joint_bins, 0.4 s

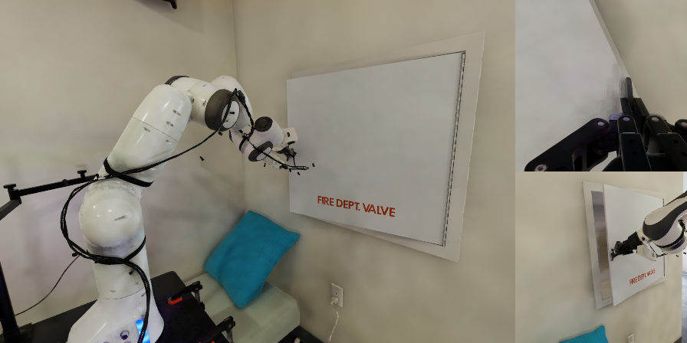R joints -8 35 35 -99 22 191 -16, 807 277 341, 77 42 -48, -24 88 40, 8. Camera -68 -633 526, 59 78 -20, 79 -61 -5

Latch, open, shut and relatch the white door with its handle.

55 124 194 93 111 121 120 0
